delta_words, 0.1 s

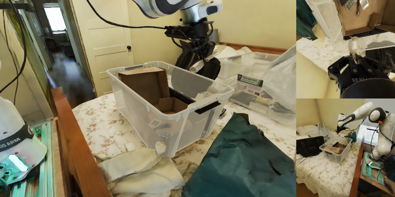R 228 174 598, 37 93 8, -33 5 94, 13. Camera 542, -1 50 87, 100 3 0

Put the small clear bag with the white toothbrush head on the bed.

R right 84 up 11 away 4 tipaway 3 cw 1 tipright 6 close 13
